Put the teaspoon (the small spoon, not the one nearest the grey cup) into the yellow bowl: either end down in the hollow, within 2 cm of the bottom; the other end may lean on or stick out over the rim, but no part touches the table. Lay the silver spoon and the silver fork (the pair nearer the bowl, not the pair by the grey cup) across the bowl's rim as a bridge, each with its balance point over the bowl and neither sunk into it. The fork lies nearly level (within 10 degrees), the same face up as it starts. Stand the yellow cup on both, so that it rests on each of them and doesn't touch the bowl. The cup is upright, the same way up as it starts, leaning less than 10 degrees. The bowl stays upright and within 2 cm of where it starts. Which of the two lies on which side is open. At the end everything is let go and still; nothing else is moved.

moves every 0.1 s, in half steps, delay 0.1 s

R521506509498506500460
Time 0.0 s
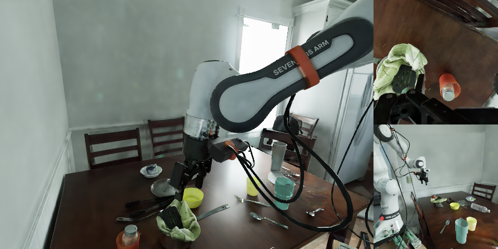C514 R506578363487599498440490420089e620471325

R542510519498514500460
R569516531496522500460
R586516537496528500460
R592512536496530501469
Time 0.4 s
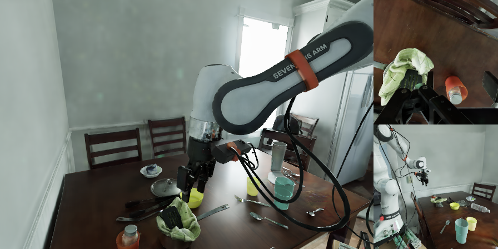C514 R512581367489599497435491425059e622471325

R596510534498532504478
R597510532498534504487
R595512530498534504500
R595512532497534506500
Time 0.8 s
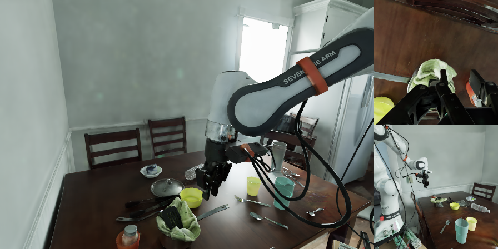C514 R525583373490599497424491435036e628471321

R595514532497534506500
R591514532497532506500
R591514532497532506500
R591514532497532506500
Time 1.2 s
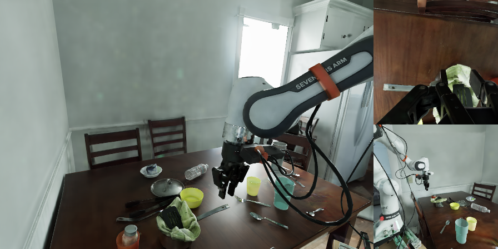C514 R538587379490599497416490447036e634472318

R589514531498532504500
R589514531498532504500
R589514533498534504500
R589514533500532504500
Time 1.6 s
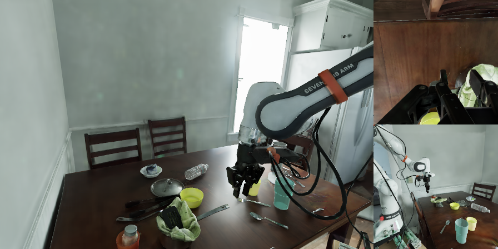C514 R551590384490599496409489461036e638474314

R590514536500532502500
R592516536500532502500
R590516537500532500500
R592516538500532500500
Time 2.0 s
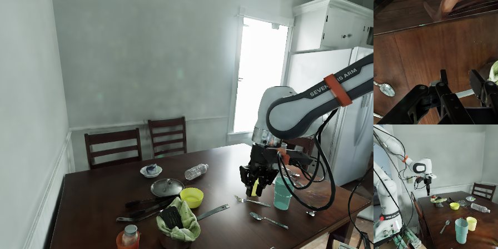C514 R564592390488599494404487476036e640475310

R594516538502532500500
R592516538502530500500
R592518538502530498500
R592518540500530498500
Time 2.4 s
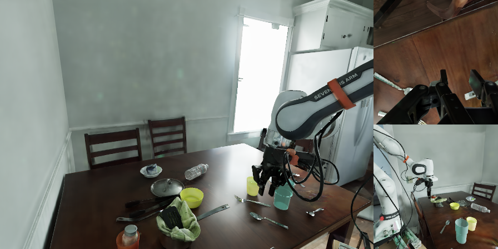C514 R577595395488599494401487490036e640475308

R590518539500530498500
R590520539500530498500
R592522542500532498500
R590524541498530498500
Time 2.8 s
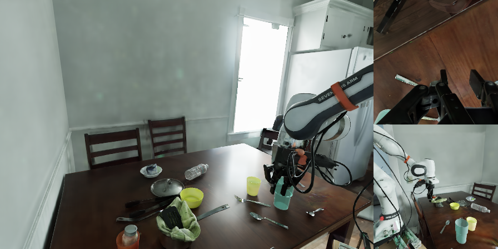C514 R589598401487599495401488505036e638475307

R592526542498530498500
R591526544499530496500
R591526544499530496500
R591524546497530496500
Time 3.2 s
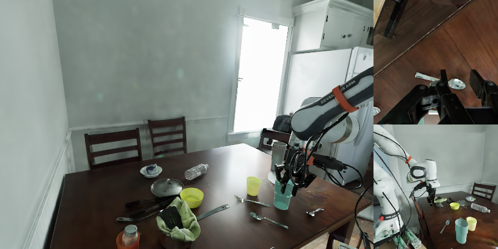C514 R602601406487599496403488520036e636474310

R593524550497530496500
R592522552497530496500
R592526556495530495500
R594528556495530493500
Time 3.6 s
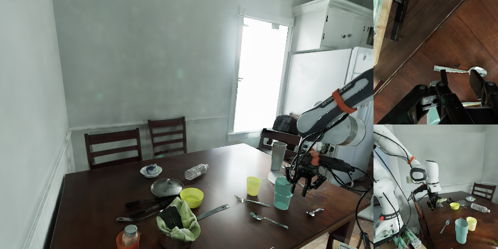C514 R614604411486599496407488535036e633473316

R592530558495528493500
R591532560495528493500
R589536560495530495500
R587536559495530495500
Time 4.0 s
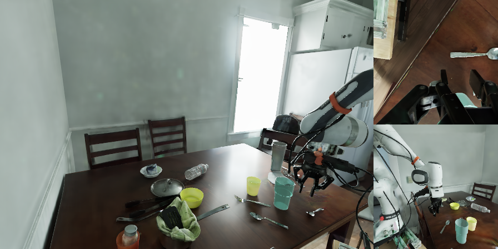C514 R627608418487599496412491547036e631471326

R583540561494532497500
R583542565494532497500
R579542564494532497500
R580546568494530497500
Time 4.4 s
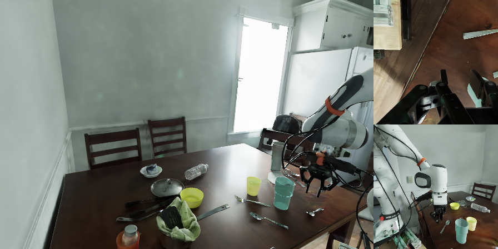C514 R638613424487599495421493561036e629472339

R580548568494530497500
R578548568494528497500
R580552570494528497500
R580554572496526498500
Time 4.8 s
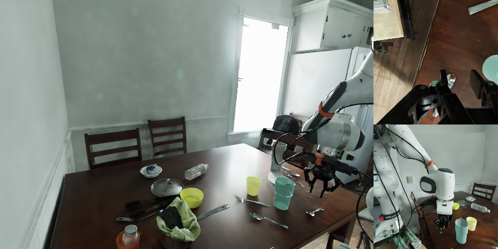C514 R648619432487599495432495573036e627475353

R578554570496526498500
R578554570496526498500
R578554570496526498500
R572552569496526500500
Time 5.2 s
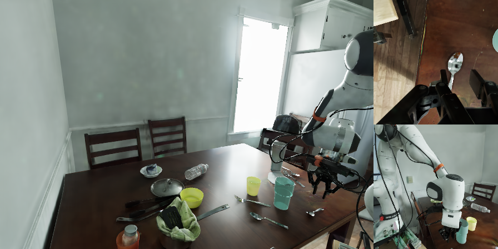C514 R658626441488599495443497582036e626480367

R552538553496518500500
R539540545496514501500
R526540537496514503500
R520538535495514505500
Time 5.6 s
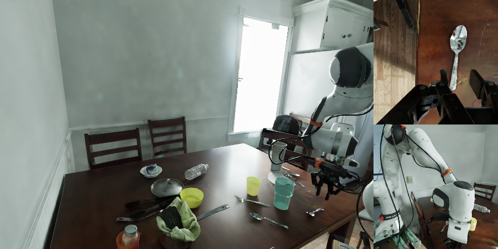C514 R666632447490599495450499587036e626487377

R518536531495512505500
R515530528498512504500
R511524526498510504500
R507520523498510504500
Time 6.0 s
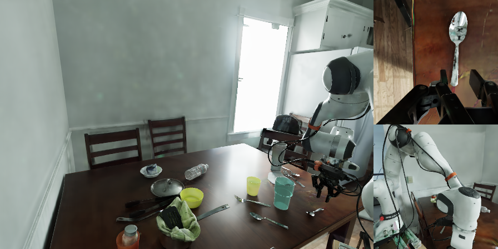C514 R670637449490599494454501589036e626491383

R502512518499508506500
R498514516499506506500
R497514512499506506500
R495518511499504506500
